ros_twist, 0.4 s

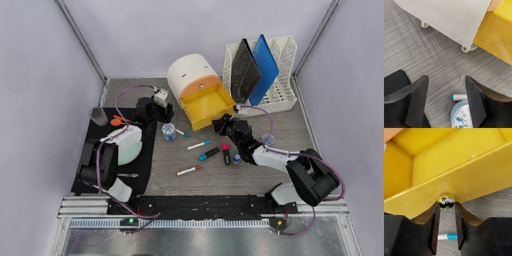R 347 -80 136, 88 40 -23, 25 -84 -48, 22. L 425 153 120, 78 -46 -42, -51 -86 -1, 52. Camera -160 8 963, 50 3 -87, 0 -100 -3

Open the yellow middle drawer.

right_twist: {linear: {x: 0.001, y: -0.001, z: 0.003}, angular: {x: 0.00, y: 0.00, z: -0.01}}
right_gripper: {position: 0.050}
left_twist: {linear: {x: 0.000, y: 0.000, z: 0.000}, angular: {x: 0.00, y: 0.00, z: 0.00}}
left_gripper: {position: 0.053}
